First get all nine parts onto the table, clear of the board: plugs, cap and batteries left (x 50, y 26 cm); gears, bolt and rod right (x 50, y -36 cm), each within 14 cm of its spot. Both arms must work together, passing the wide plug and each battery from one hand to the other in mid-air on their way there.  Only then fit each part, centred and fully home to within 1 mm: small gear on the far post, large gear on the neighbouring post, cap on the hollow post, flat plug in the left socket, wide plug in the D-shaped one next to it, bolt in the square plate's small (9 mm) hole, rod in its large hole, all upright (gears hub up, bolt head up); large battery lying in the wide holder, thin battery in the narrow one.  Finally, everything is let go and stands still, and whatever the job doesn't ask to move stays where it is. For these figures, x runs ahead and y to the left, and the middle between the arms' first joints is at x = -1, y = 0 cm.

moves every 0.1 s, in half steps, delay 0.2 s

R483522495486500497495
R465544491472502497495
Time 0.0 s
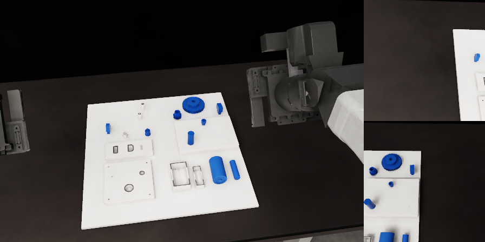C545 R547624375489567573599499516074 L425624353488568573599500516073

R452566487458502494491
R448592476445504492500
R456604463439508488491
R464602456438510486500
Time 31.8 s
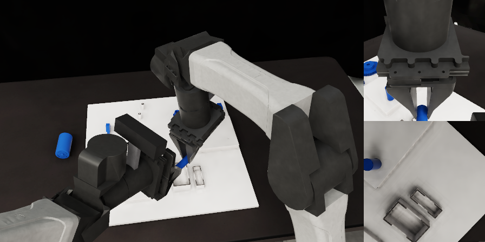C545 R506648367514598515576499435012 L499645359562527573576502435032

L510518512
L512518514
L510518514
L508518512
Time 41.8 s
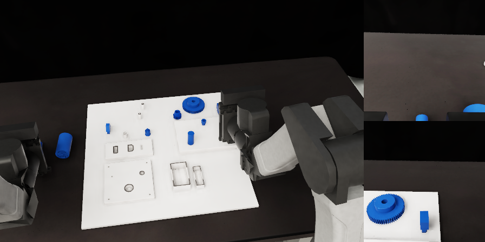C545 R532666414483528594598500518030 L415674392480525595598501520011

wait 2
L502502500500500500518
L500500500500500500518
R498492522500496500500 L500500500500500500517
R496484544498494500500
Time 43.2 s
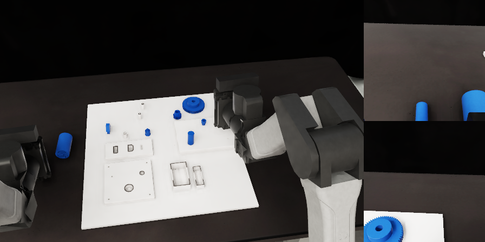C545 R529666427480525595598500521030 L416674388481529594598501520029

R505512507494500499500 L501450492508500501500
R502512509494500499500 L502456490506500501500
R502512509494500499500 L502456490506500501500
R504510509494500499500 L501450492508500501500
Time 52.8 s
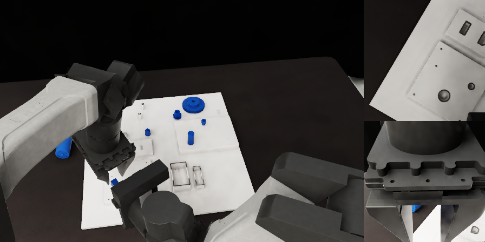C545 R470651354439508579579499561010 L470648355479594526579500562029

L495512503
L499502504
hold
hold
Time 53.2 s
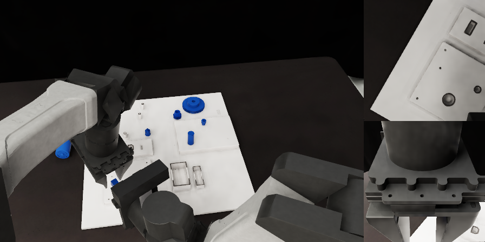C545 R470651354439508579579499561010 L469651355479594525579502561029

hold
hold
L500500498500500500489
L502500500500500500489
L502500500500500500480
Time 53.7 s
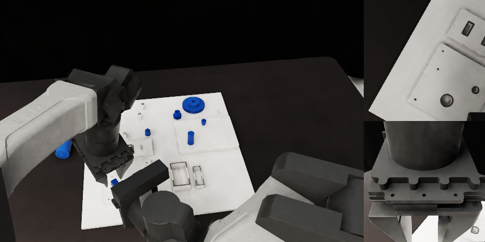C545 R470651354439508579579499561010 L469651355479594526580501560025

L502500500500500500484
L502500500500500500491
L502500500500500500491
L502500500500500500491
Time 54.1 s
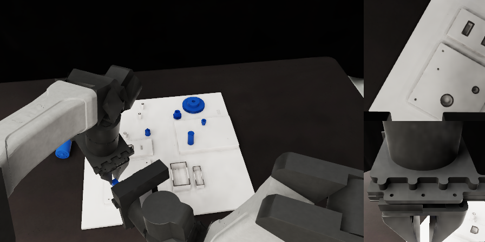C545 R471651354439508579579499561010 L469651355479594526580501560009

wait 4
R500500500500500500518
R500500500500500500518 L500500500
R500498500500500500517
hold
hold
hold
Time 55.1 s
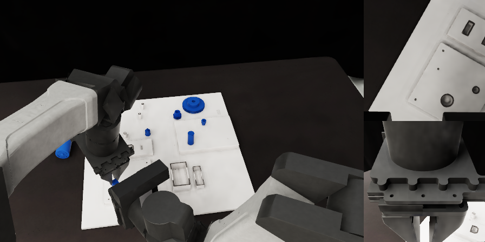C545 R471651354439508579579499561028 L469651355479594526580501560009

R505502493 L497488504
R509502487 L492478509
R522502472 L479460526
R531500455 L465444542
R535480458496502499500 L440452546498504500491
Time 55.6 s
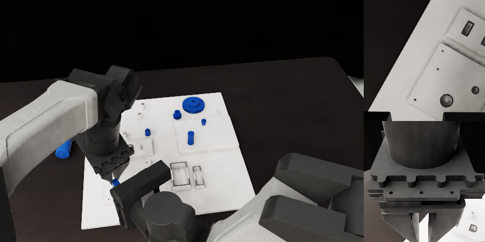C545 R472652353439508579579499561028 L469651356479594526580501560009

R534462470492506499500 L420472534492510500491
R533452486491508496500 L415490518485514501491
R541478512484510489500 L415506508484520501491
R544512535475510479500 L420510505484526499491
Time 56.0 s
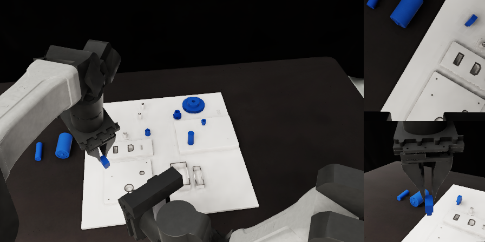C545 R476646347438508578578501562028 L461645366481594529579498561009

R545530553470510474500 L420510505486528497491
R545530562468510476500 L419512509486530497491
R539526554469504480500 L416512515491530496491
R533522549469500482500 L417510517493530497491
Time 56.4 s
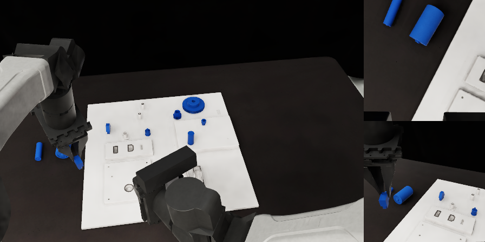C545 R485644352444519581583501556028 L447648367483596523584502555009

R536520548469500482500 L417508517493530497491
R535516549470500484500 L416508523494530497491
R533518549470500484500 L419508521493530497491
R537524554467500481500 L428508513493528497491
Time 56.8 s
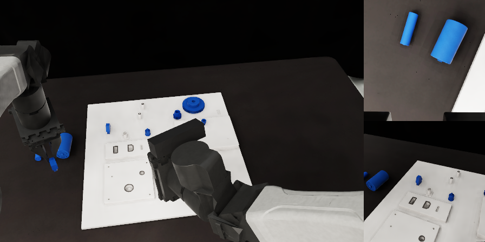C545 R493647362451535580585501552028 L433652370487597519589503546009

R542534559464500477500 L440508505491524496491
R536536548468498478500 L458504496491520496491
R540538546466498477500 L462502495491518496491
R542538549466498477500 L460504496491518496491
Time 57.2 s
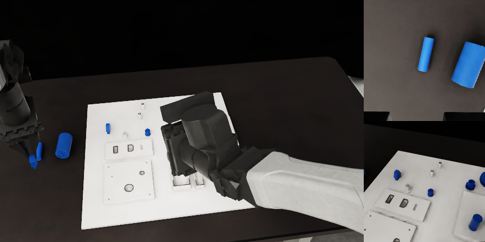C545 R500647373457548577588503547028 L421655373491598518593502537009

R540534548469498480500 L460502494493516497491
R537530542473498483504 L463522493493514497491
R527528528477496483500 L469536490492512499491
R518526524480496486500 L477544494492510499491
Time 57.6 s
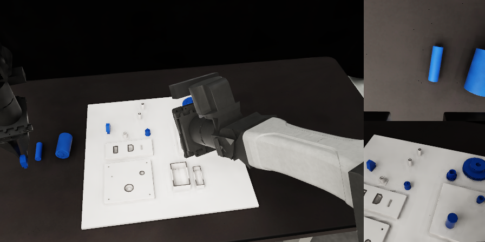C545 R507649381464562570590502544028 L415657375493598517595502530009

R516522521484496489500 L480550498494508499491
R514520521486498489500 L482548501496506497491
R511518518489498492500 L484534499
R508516520491498492500 L486528499
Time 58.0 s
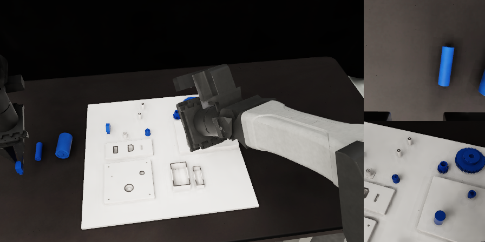C545 R511651384468569565590502543031 L413662374494599514596502527009

R510516522491498492500 L490524500
R511514527491498492500 L492526500
R511514529493498495500 L494526499
R510514524493498495500 L492526499
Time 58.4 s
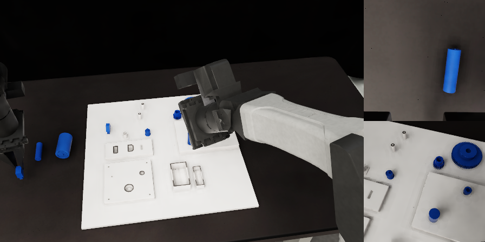C545 R512652385469572562590501543031 L411666374495599514597501526009

R508514522493498495500 L492528499
R504514519495498495500 L494522499
R501512516497498495500 L492518499
R501512515 L493514497
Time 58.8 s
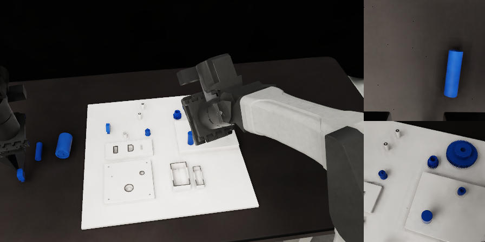C545 R514652387471574560591501542031 L411669374495599514597501526009

R499512516 L493512495
R499512516 L495512495
R499510514 L495512493
R502506509 L495510495
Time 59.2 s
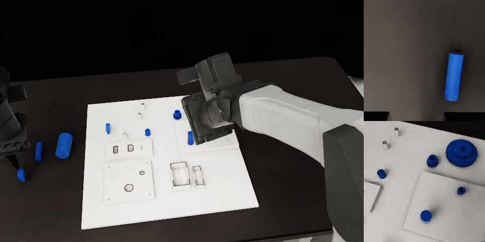C545 R514653388472575560590500543031 L411669375495599515597501525009

R501500506 L495506495
R499496504
R498498502
hold
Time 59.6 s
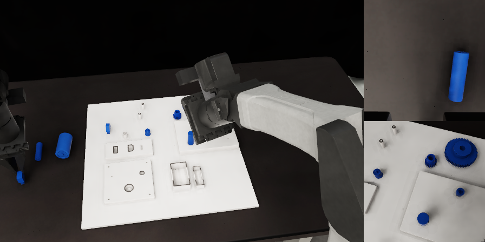C545 R514654389472576559590499543031 L410671374495599514597501525009

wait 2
L502498500500500500518
L500498500500500500518
R483514523 L500498500500500500517
R469530543500498502500
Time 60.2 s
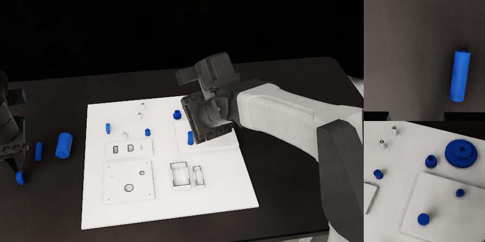C545 R514654389472576559590499543031 L410671374495599514597501525019

R469530543
R472536541 L500488500
R472530541506500503500 L500476498
R474516542509500506500 L500476498
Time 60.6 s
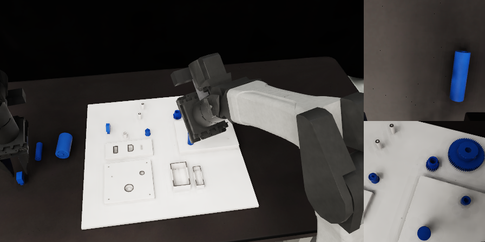C545 R512659393473578557590500543031 L410671374495599514597501525027

R474516540511500506500 L501460496
R477514534511500506500 L501448496
R478512532511500506500 L501442496
R481506527509500506500 L501442496
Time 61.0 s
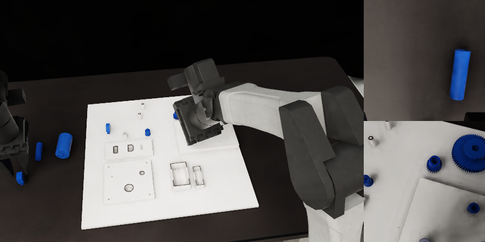C545 R510665397473579555590500544031 L410670373496599513597501525027

R481498523509500504500 L501444492
R484492521509500506500 L501446492
R484490521509500506500 L501446492
R486492518509500504500 L501448492
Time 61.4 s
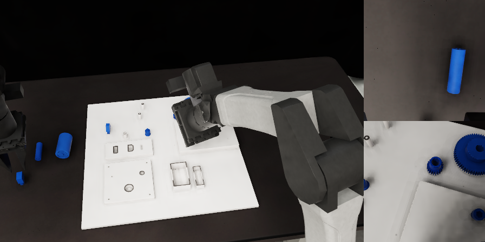C545 R509668398473579556590500544031 L410667374496599513597501525027

R487496516507500503500 L501446492
R487496514507500503500 L501446494
R487498514507500503500 L501450496
R487496514507500503500 L501456496
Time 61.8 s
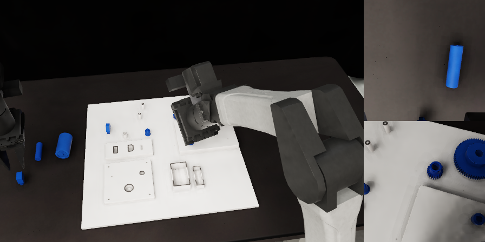C545 R509668399473578557590500544031 L410664373496599512597501525027

R488496512507500503500 L501462496
R488496512506500503500 L501464496
R490496510506500503500 L501464496
R492496511 L500464498
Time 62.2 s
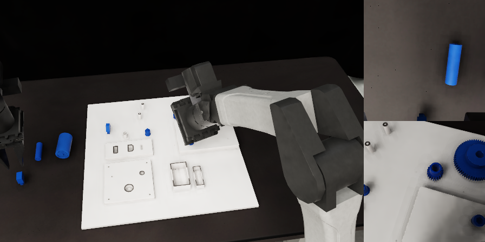C545 R509668400472577557590500544031 L411663373496599512597501525027

R495496507 L500466498
R497496506 L500470500
L500476500
L500482500
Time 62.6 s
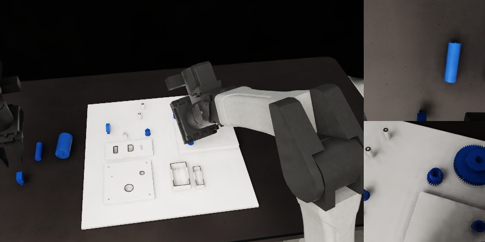C545 R508668401472576559590500544031 L411661373496599512597501525027

L500488502
L500496502
hold
hold
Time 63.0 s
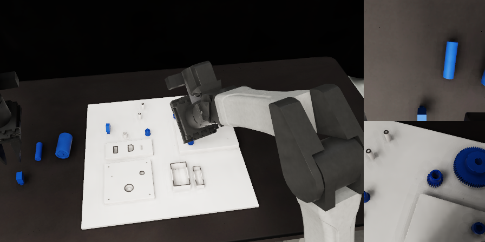C545 R508668401471575559590500544031 L411658373496599513597501525027

hold
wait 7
R502500500500500500469 L526504515510504502500
R504500501500500500469 L554504529520508504500
R504500503500500500482 L559504532524508503500
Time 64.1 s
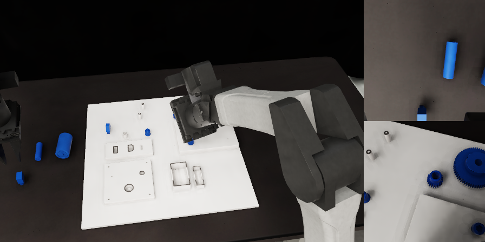C545 R508667401471575559590500544024 L411658373495599514597501525027

R504502501500500500487 L577498547532510504500
R502502500500500500487 L580496560540508506500
R502502500500500500487 L561500552534502504500
L563500555536502505500
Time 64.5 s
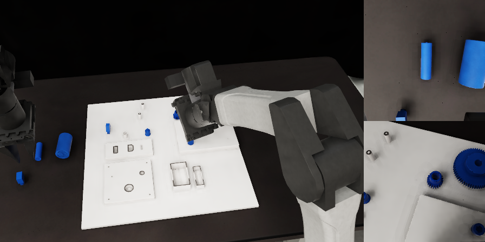C545 R508667402471575559590500544014 L419658375495597522598501519027

L566502559540502506500
L556502547534500504500
L566498551536502505500
L566494559540500506500
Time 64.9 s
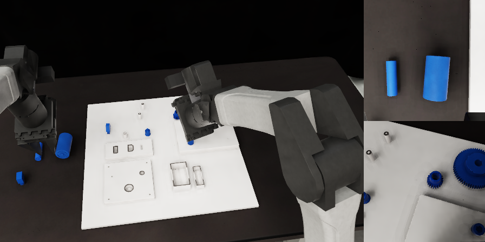C545 R508667402471575559590500544014 L429659380496593536599499513027

L552496549533498506500
R500496498 L558496550535498507504
R500490498 L561496552539498507500
R500488498 L551496542533496506500
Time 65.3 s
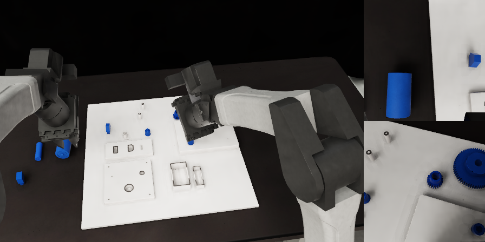C545 R508667402471575559590500544014 L440660386498587549600498507027

R500476498 L555494545533498506500
R500462498 L552490547536498505500
R500442498 L545492541533496506500
R500426498 L540492534529496506500
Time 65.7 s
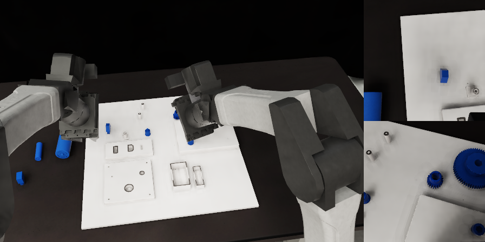C545 R508667402471575559590500544014 L449661391499580560600499503030

R516408503502504500490 L525490527524494504500
R531394508502510500490 L512492521518492501500
R543394508502514500490 L504496511514490503500
R571418510500518500490 L501500504508490501500
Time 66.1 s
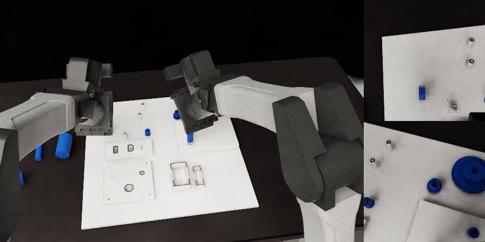C545 R507661403472576559590500543014 L456660396500573569600501500030

R590446509498522500490 L502504498506492501500
R602466511496522499490 L502502498504492501500
R573474504496516499490 L503502496504492501500
R568472507500516500490 L503504496504492501500
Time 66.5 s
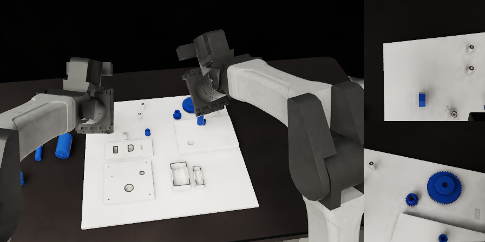C545 R516653408476575562593500536014 L456660397499571571600501500030

R567472513500516500490 L503504496504492501500
R580472519500518500490 L503502496504494501500
R566474515500514500490
R572490516500516500490 L498494502
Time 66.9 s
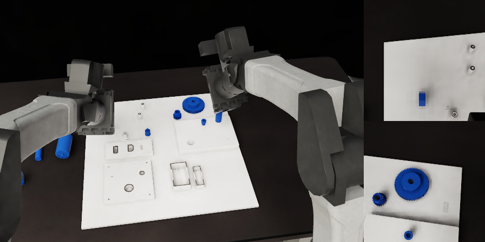C545 R527653411482575563596500528014 L456661397498570571600501502030

R568508515496514499490 L497494504
R574518520496516499490
R560542517496514499490
R542554512498508500490 L498506498
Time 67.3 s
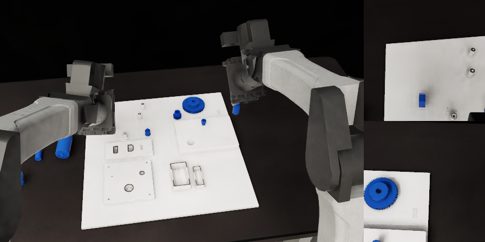C545 R537651415487574566598500520014 L456660397496569572600501504030

R519556508 L498506498
R510556502500502500490 L498504498
R506552501 L500504498
R506538501 L500504498
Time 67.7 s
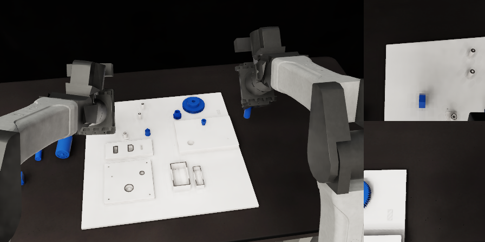C545 R545658418491575565599500513014 L456660397496568573600501504030

R506530499 L498504498
R507526497 L500504498
R507528495 L500504498
R507532495 L500504498
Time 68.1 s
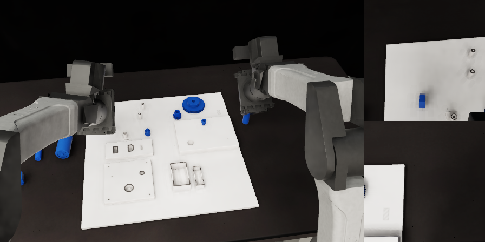C545 R545663418491575565599500513014 L456660397496568573600501504030

R507528493 L500504498
R507530493 L500504498
R508530491 L500504498
R508528491 L500504498
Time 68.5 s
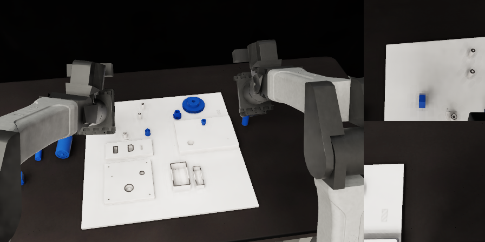C545 R545665419491575566599500513014 L456660397496568573600501504030

R508524491 L500504498
R508520491 L500504498
R508516491 L500504498
R508516491
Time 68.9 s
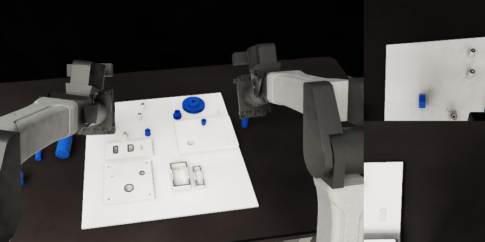C545 R545667419491575566599500513014 L456660397496568573600501504030

R508516489 L500504498
R506514489 L500504498
R505508493
hold
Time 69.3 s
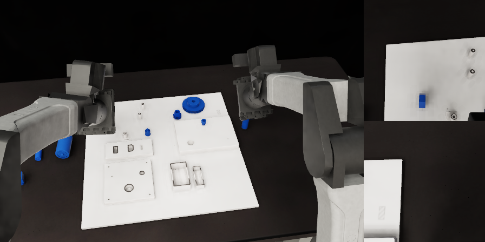C545 R545668418491575566599500513014 L456660397496569573600501504030

hold
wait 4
R500500500500500500519
R500500500500500500519
R500500500500500500518 L495508528498502500495
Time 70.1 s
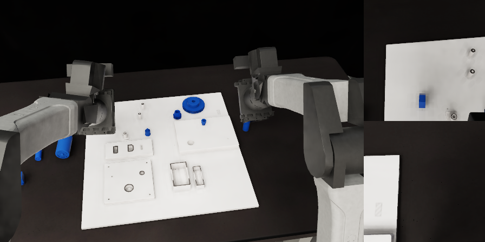C545 R546669418492575565599500512014 L456660397496569573600501504030

L493512556498506500495
R501490494 L494528572498506500500
R502480490 L494538574
R502478490 L491534547
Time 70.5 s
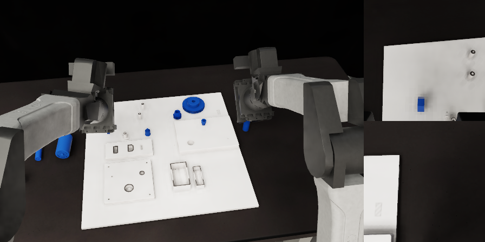C545 R546669418492575565599500512032 L457661401497569572600501503023

R501462486 L494530540
R502450480 L498520540
R502444478 L498512542506504499500
R503438474 L497508536506502499500
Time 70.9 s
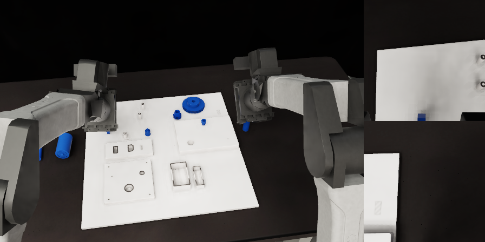C545 R546669417492576565599500512032 L456667406497571570600502502024

R503440474 L496504532506502499500
R503448474 L496498534508502500500
R503454472 L496494534510502500500
R503458472 L496494534510502500500
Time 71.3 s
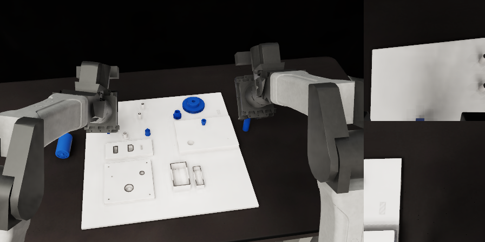C545 R546665416492575566599500512032 L456670407497572569600502502024

R503456472 L495496536510502500500
R503456474 L495496536508500500500
R502458478 L495494536510500500500
R502464480 L496492534511500498500
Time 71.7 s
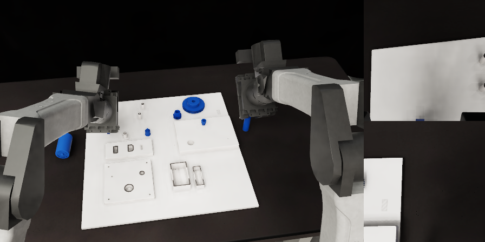C545 R546662415492575565599500512032 L456671407497572569600502501024

R501468482 L496492532511500498500
R503468482 L496492532511500498500
R503468484 L496492530508500500500
R502470488 L498492522506502499500
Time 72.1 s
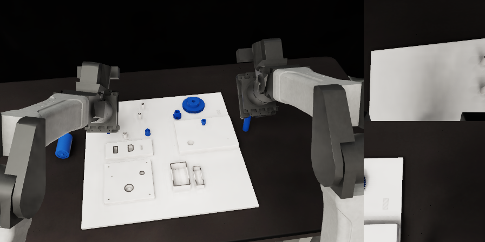C545 R546661414492575565599500512032 L456671408497572570600502502024

R501480492 L502492513
R500492498 L503496505
hold
hold
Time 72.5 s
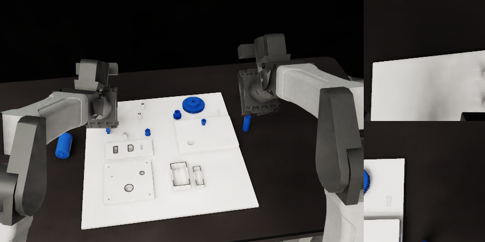C545 R546657412492575565599500512032 L456670412498569572600502501024

R499500504
R499500506
R499500506
R499500506 L500502498
